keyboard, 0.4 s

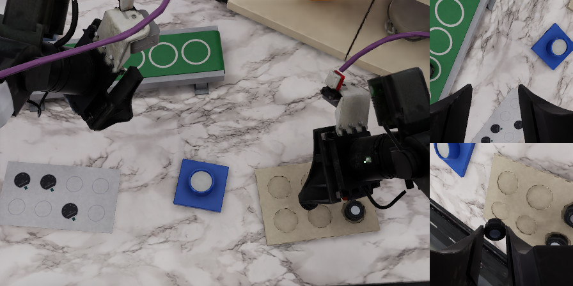R 152 769 217, -58 80 16, 79 51 34, 28. L -128 709 337, 57 77 30, 54 -7 -84, 55. Camera 853, 1 94 35, 100 -1 0

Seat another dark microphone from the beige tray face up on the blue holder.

R> a22 r13 w8 k5 e3 j15 x10 L> d34 r1 s46 i7 e5 l13
